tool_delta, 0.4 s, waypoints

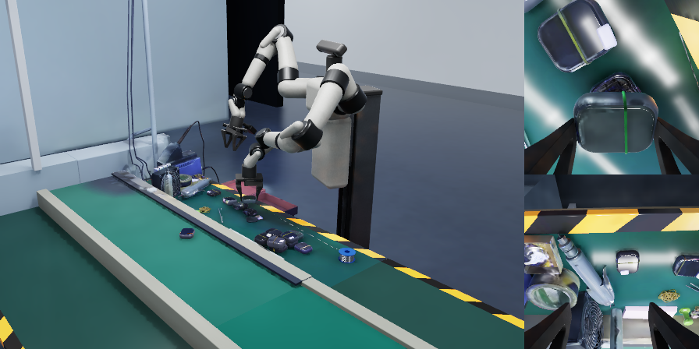R -136 660 2159, -24 95 -19, 64 1 -77, 56. L -51 778 1867, -1 100 0, 100 1 10, 56. Camera 842, 0 34 94, 100 0 0

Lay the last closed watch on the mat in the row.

R500500500500500500501 L628418503498500452459
